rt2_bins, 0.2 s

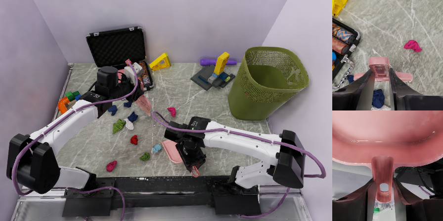R 59 -116 120, -7 -2 -100, 36 -93 0, 26. L 370 96 216, 64 -64 -43, -71 -70 0, 22. Camera -124 7 858, 52 -3 -86, -2 -100 2

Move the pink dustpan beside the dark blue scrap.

0 120 134 127 128 128 157 255 128 128 128 128 128 128 255
